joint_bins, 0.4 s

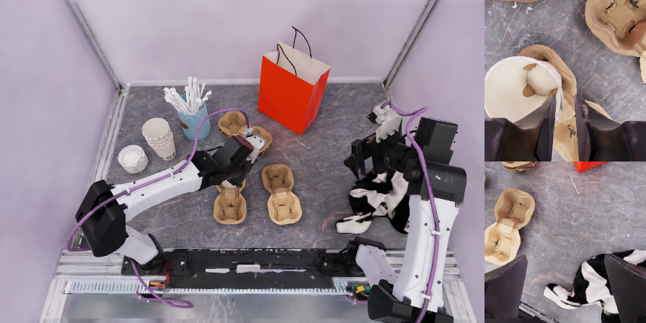R joints -15 53 76 -66 -35 -29, 218 -274 303, 72 40 -56, 50 -87 1, 85. L joints -51 85 63 -31 -11 -8, 249 38 130, 52 -34 -79, -62 -78 -7, 19. Camera -172 4 953, 49 3 -87, 1 -100 -3

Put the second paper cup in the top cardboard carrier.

128 128 128 128 128 128 255 139 122 149 103 134 136 58
